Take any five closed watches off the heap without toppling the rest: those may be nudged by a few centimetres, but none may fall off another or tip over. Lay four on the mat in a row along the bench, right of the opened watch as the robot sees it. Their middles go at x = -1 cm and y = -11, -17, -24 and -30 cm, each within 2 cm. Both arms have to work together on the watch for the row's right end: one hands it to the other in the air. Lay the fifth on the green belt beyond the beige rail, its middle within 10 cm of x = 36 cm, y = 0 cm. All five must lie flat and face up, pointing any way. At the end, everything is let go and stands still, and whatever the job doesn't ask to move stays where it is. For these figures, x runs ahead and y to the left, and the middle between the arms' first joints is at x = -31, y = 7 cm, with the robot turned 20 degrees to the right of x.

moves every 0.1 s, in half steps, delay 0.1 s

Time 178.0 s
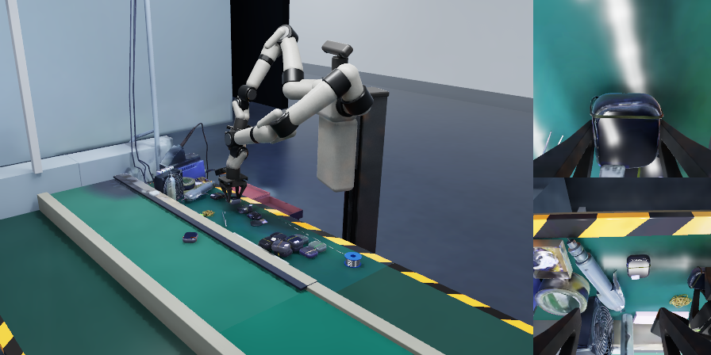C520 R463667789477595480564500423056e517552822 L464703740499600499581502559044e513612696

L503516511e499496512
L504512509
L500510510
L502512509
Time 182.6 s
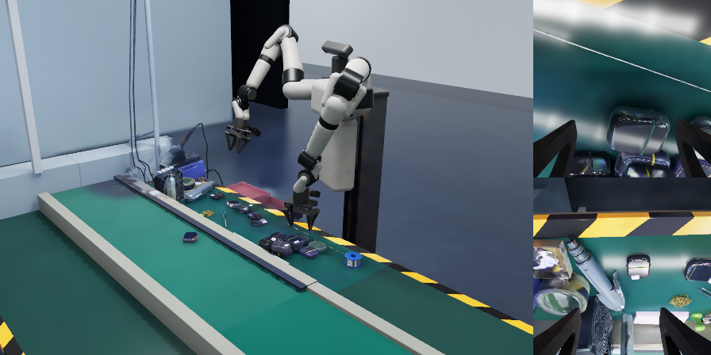C520 R463667789477595480564500423056e517552822 L528700669502600500583499445072e560571651

L528498445501520504500e560506482
L525502463500508502500
L527506472500508500500
L518504476504512501500
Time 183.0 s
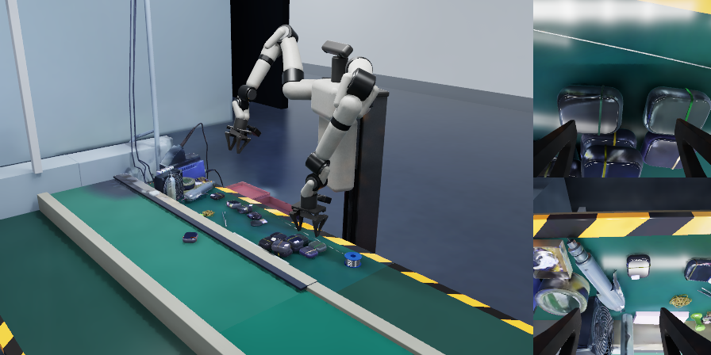C520 R463667789477595480564500423056e517552822 L533699659500600499576499435072e569571649

L517502471501510502500e538510489
L511500478501508504500e545514486
L513502489
L518504494502502499500
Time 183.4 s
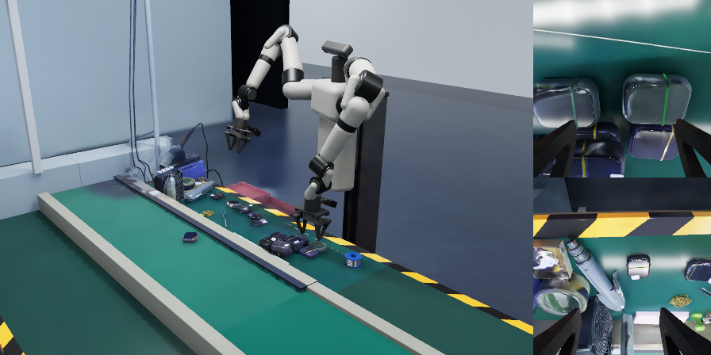C520 R463667789477595480564500423056e517552822 L535700654499600499570500429072e573572648

L508502492
L507502489502504500500e531512491
L506500491e535514490
L513502491502500500500
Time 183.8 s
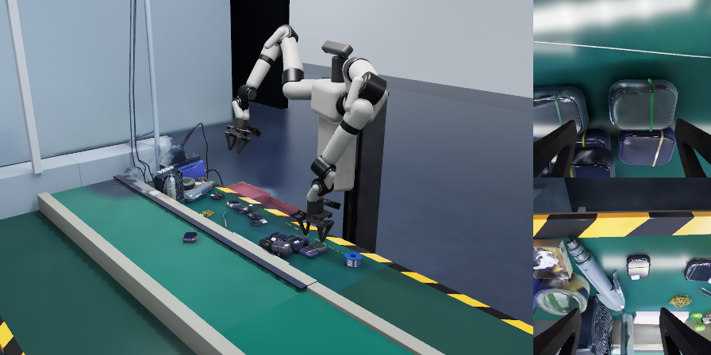C520 R463667789477595480564500423056e517552822 L536700652499600499567500426072e576573647

L517504498
L507502498502502500500
L505500495e524508495
L503500497e524508495
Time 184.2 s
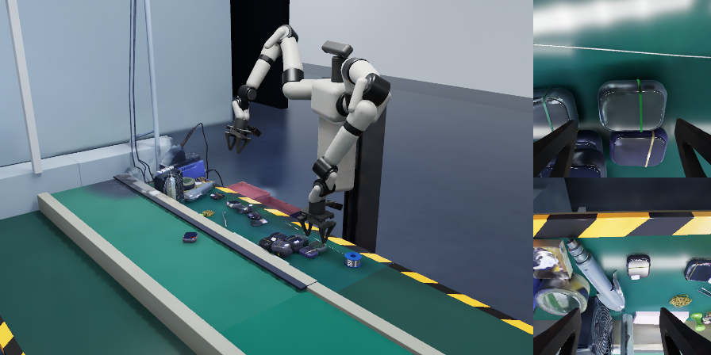C520 R463667789477595480564500423056e517552822 L539701650500600500566499425072e578574646

L504500499
L507502506
L501500504
L501498504
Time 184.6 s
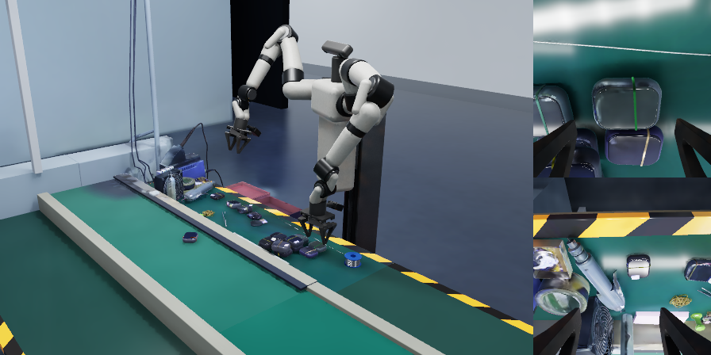C520 R463667789477595480564500423056e517552822 L539701649500600500567500425072e580575646

L501498504
hold
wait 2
L502512500500502500500
L502522500
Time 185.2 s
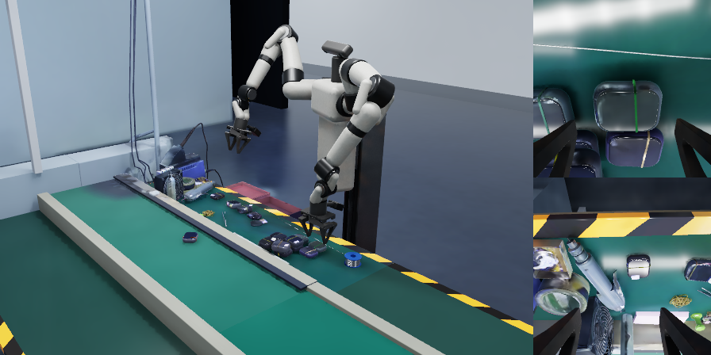C520 R463667789477595480564500423056e517552822 L539701650500600500567500425072e581575646

L500526502
L496526499
L492524500
L490522500e496522491
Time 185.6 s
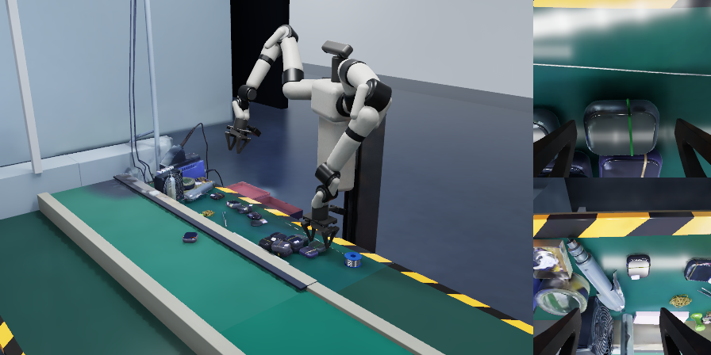C520 R463667789477595480564500423056e517552822 L541706650502600500566499425072e579578645

L487512501501502504460e501516494
L500506500501500502460
L507502504502500500460
L507502504500500498460
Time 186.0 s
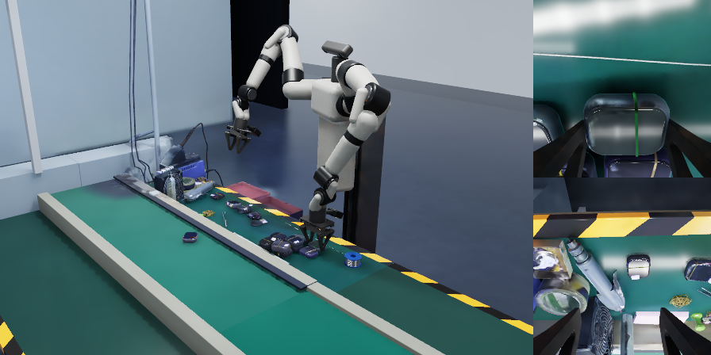C520 R463667789477595480564500423056e517552822 L539707650499600500565500424056e578580644

L508502502500500498460
L505502503502498500460
L507482506
L513462507
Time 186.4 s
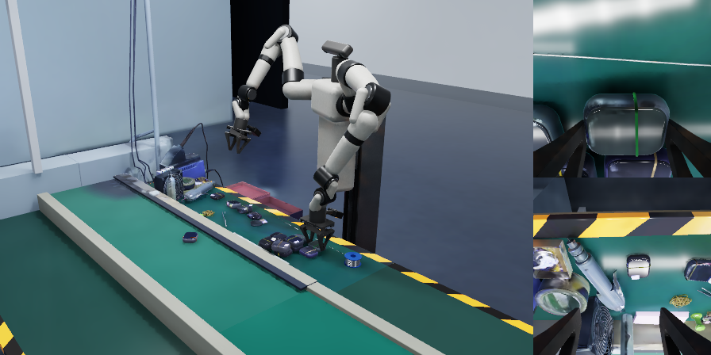C520 R463667789477595480564500423056e517552822 L539707650499600500566500425056e579580644

L503448503
L490446491
L489466493
L495486495
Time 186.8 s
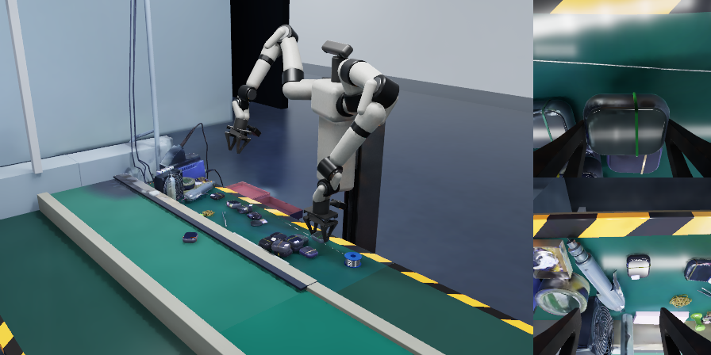C520 R463667789477595480564500423056e517552822 L541700652499600501566501425056e584575646

L495496495
L495496497
L495496497
L493496496
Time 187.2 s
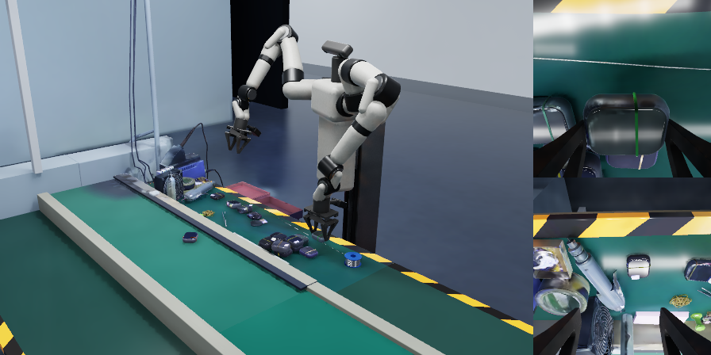C520 R463667789477595480564500423056e517552822 L542699651499600500566501425056e585574646

L494496499
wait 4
L484500517500494500490
L472500532500488500490
L455498549500482502490
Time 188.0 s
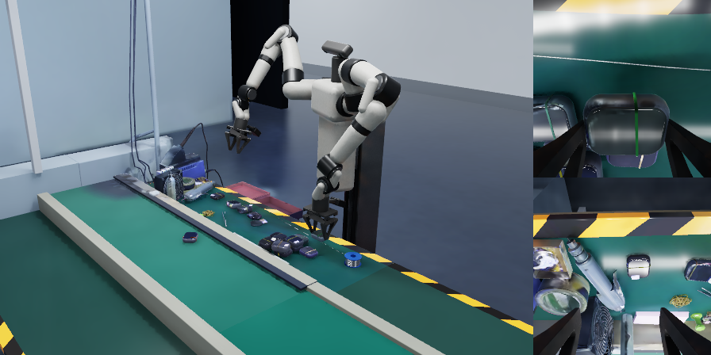C520 R463667789477595480564500423056e517552822 L540698653500600500568500427056e585574646

L453502559500480500490
L454502561502480499490
L453502559502480500490
L453504559500480500490
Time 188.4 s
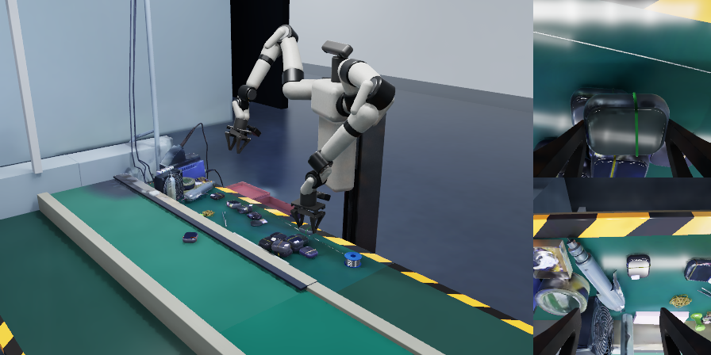C520 R463667789477595480564500423056e517552822 L531698663499600500579500438056e580576645

L454504561500480498490
L454502563502480500490
L454502561502480500490
L458504562502480499490
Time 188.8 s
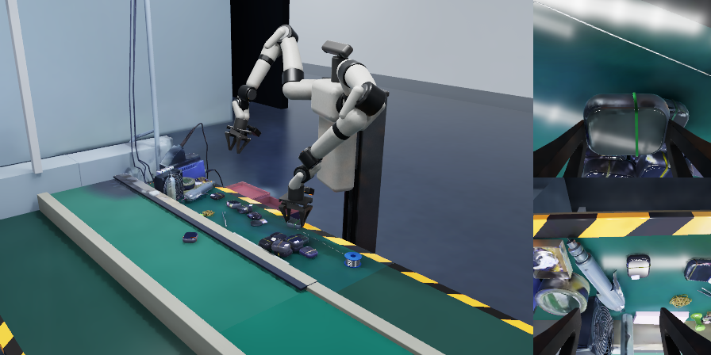C520 R463667789477595480564500423056e517552822 L521697673499600499587501451056e573581644

L456504563502480499490
L456504563502480500490
L456504563500480500490
L457502566500480498490
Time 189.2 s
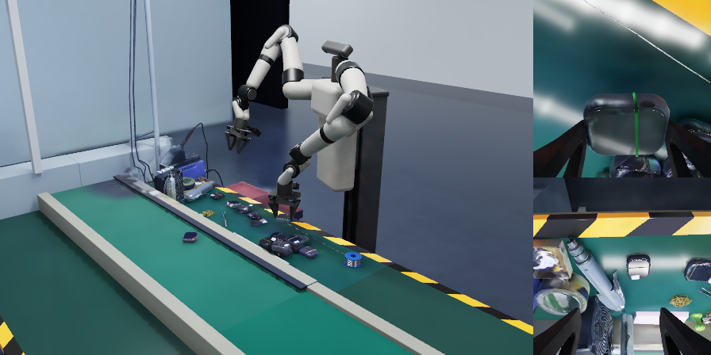C520 R463667789477595480564500423056e517552822 L511697684499600499594501466056e564587644

L455502567502480499490
L455502567502480500490e450556512
L457504566502480500490
L459504566502480499490
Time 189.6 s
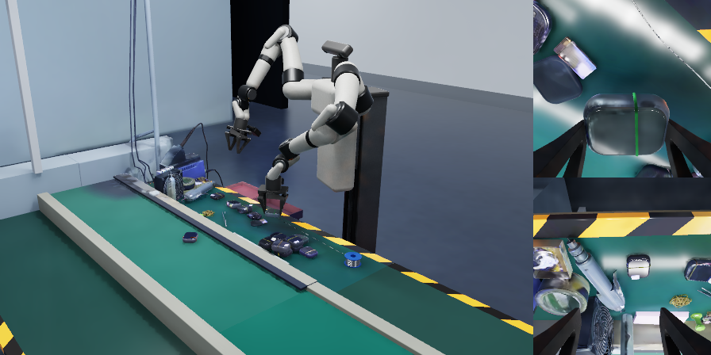C520 R463667789477595480564500423056e517552822 L502697695498600499598501481056e553596646

L459504566502480499490
L454504561502480500490
L456504561502480500490
L456504561500478498490
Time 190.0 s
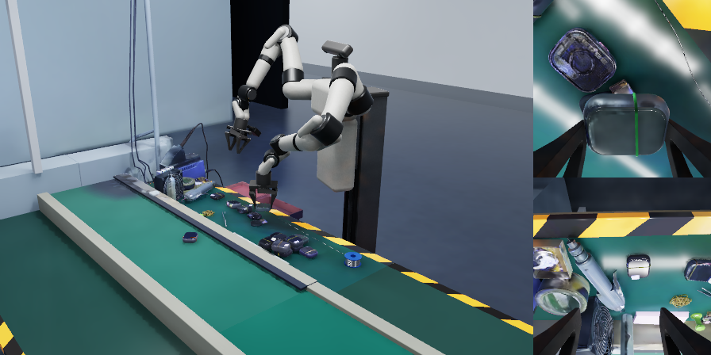C520 R463667789477595480564500423056e517552822 L493696707498600500600502496056e543606651

L454504563500478498490
L453504565502478500490
L456502563502478500490
L458502564502478499490
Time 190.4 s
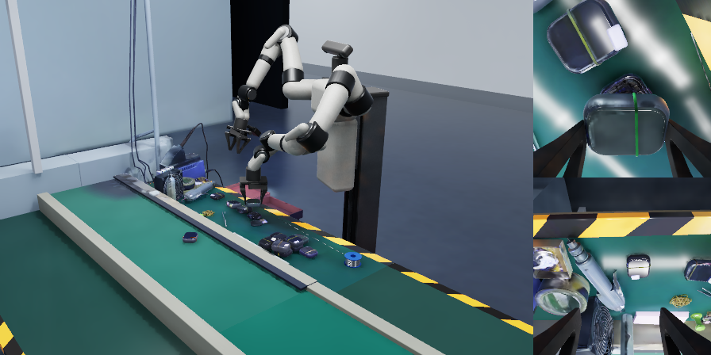C520 R463667789477595480564500423056e517552822 L483696717498600499599502512056e533615661

L456502563500478498490
L456502563500478500490
L455500565502480500490
L455500567502480500490
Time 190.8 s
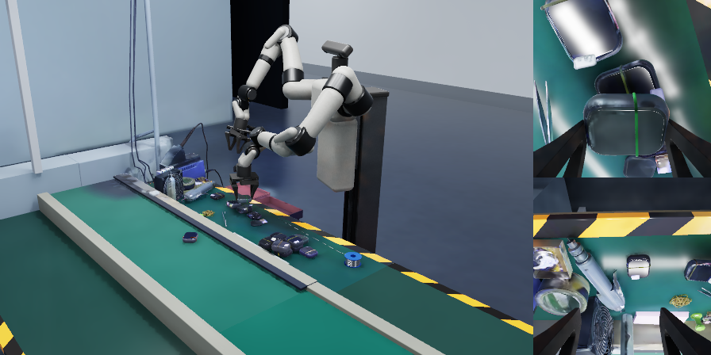C520 R463667789477595480564500423056e517552822 L474696728499600499596501527056e524621673

L453498565502478500490
L455498565502478500490
L452498562500478502490
L452504562500476502490
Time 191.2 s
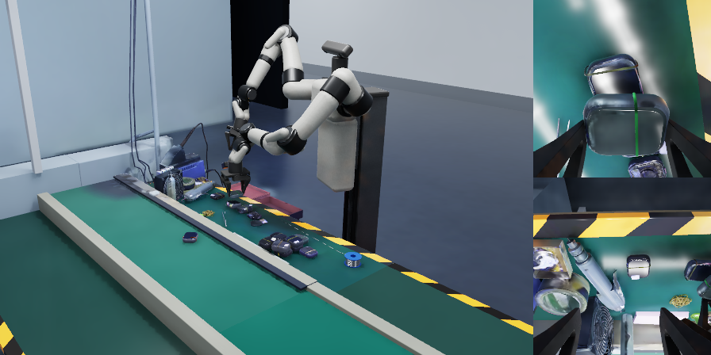C520 R463667789477595480564500423056e517552822 L466696740501600500591499542056e518624688

L454506561500476502490
L471504542500486502490
L481514528500492502490
L479526520499492504490
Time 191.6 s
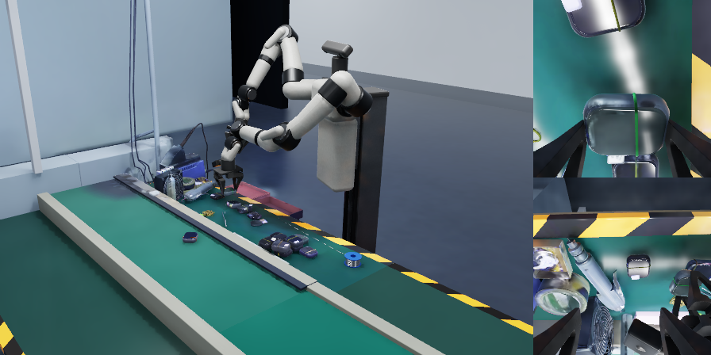C520 R463667789477595480564500423056e517552822 L459697749502600501585498553056e515625702

L480530516497492503490
L487522521e495492538
L488516516e494490525
L494514509
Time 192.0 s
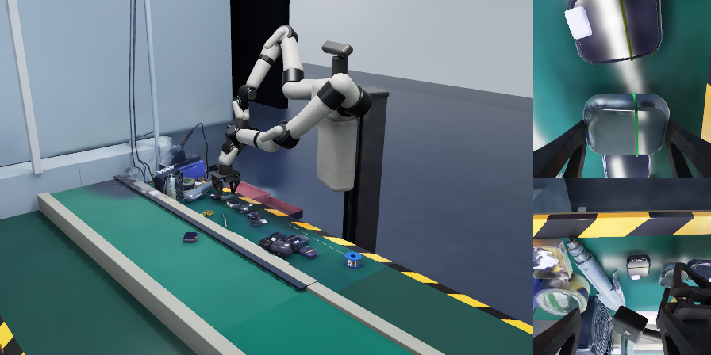C520 R463667789477595480564500423056e517552822 L457703752501600500582499557056e515626709

L492512500
L496512499
L496510499
L494510501
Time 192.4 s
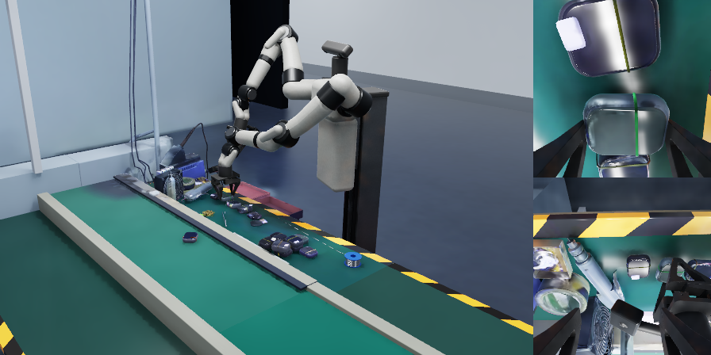C520 R463667789477595480564500423056e517552822 L456705753501600501582499557056e515626711

L494512499
L494510499
L496506499498498501520
L494502499497498503520
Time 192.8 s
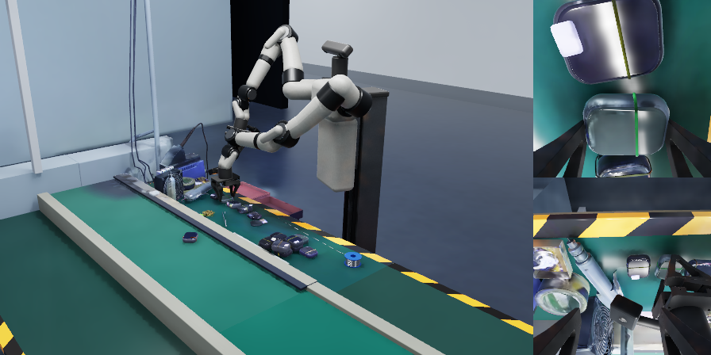C520 R463667789477595480564500423056e517552822 L456707753502600501582498557056e515626712

L494500501499500504518
L496500499e498492501
L496500499e498492501
L493500494
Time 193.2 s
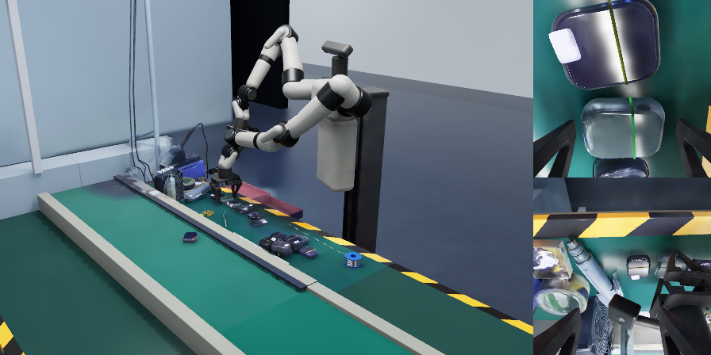C520 R463667789477595480564500423056e517552822 L456707754501600502582498557073e515626712

L498502493
hold
hold
hold
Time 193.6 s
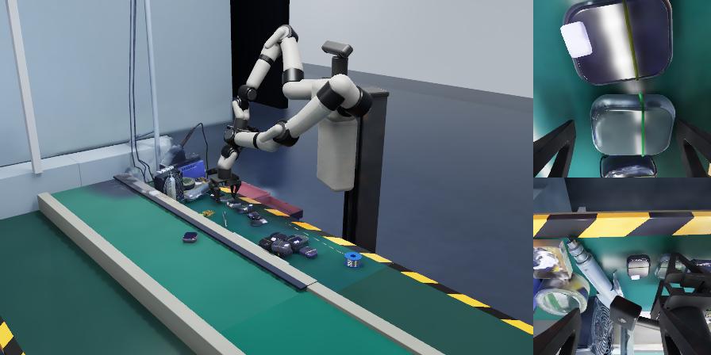C520 R463667789477595480564500423056e517552822 L455707752500600500582500557073e515625712

hold
hold
hold
hold
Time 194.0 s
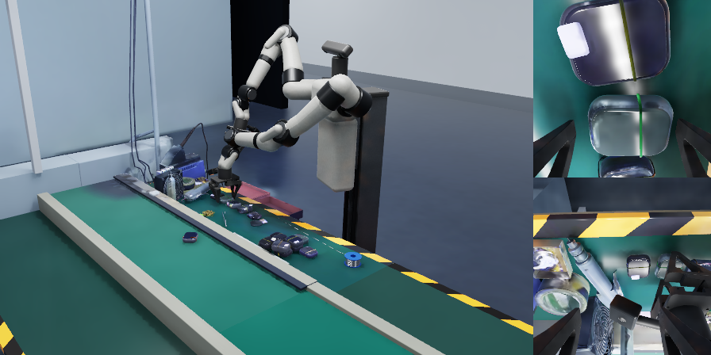C520 R463667789477595480564500423056e517552822 L455707753500600500582500557073e514625712

L498484500
L498466500
L498436500
L501422496
L501416494
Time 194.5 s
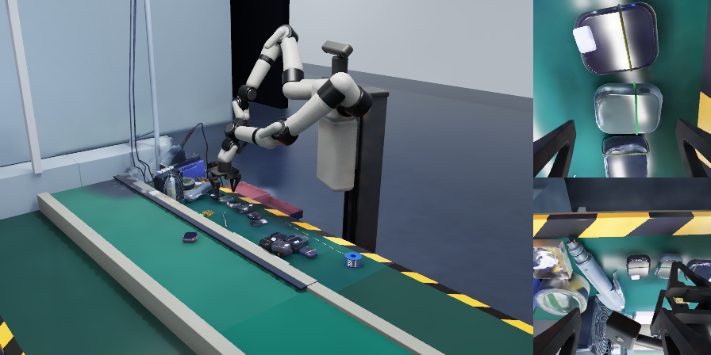C520 R463667789477595480564500423056e517552822 L455698754499600500582501557073e513622710

L499416494
L501438494
L498456493
L494478490
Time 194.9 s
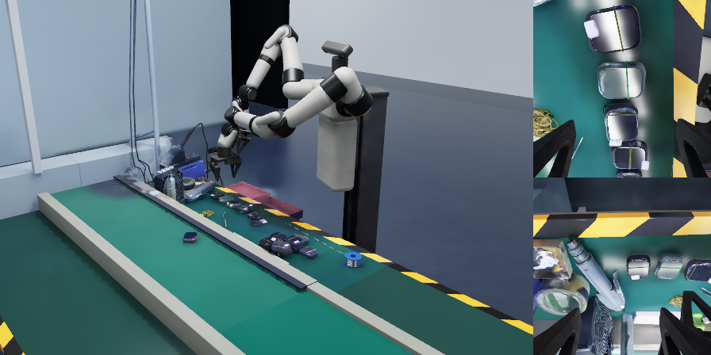C520 R463667789477595480564500423056e517552822 L456684754500600501583499556073e511614707

L494490490
L498498493
L499498494
L499498496
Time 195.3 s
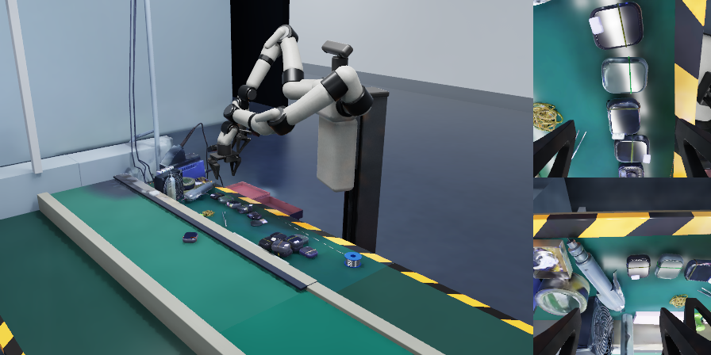C520 R463667789477595480564500423056e517552822 L455683753500600500583500556073e511612706

L497498497
L497498497
hold
hold
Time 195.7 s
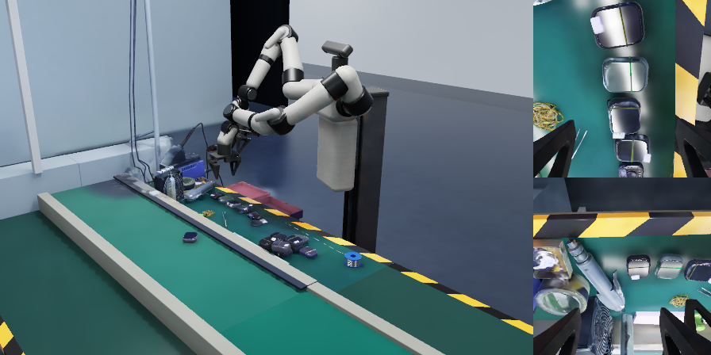C520 R463667789477595480564500423056e517552822 L455682753500600500582500557073e510612706

hold
hold
hold
hold
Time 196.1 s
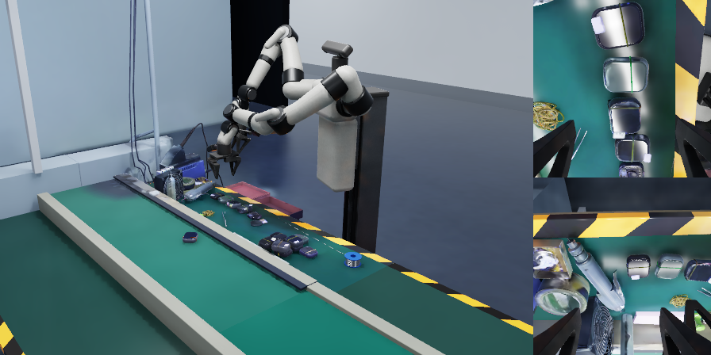C520 R463667789477595480564500423056e517552822 L455682753499600500582500557073e510612706

hold
hold
hold
hold
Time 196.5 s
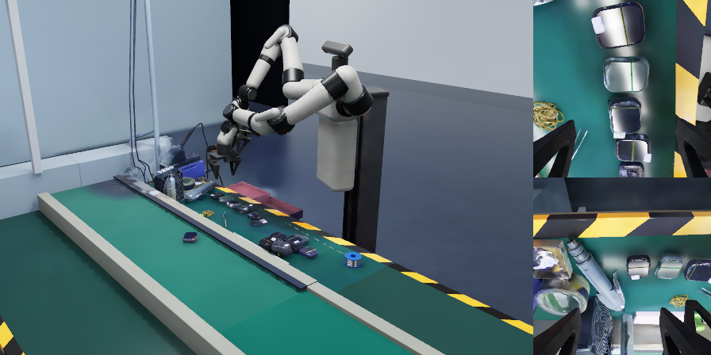C520 R463667789477595480564500423056e517552822 L455682753499600500582500557073e510612706

hold
hold
hold
hold
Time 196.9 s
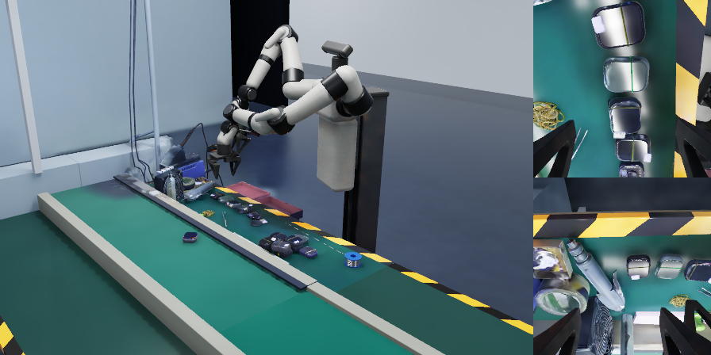C520 R463667789477595480564500423056e517552822 L455682753500600500582500557073e510612706

done
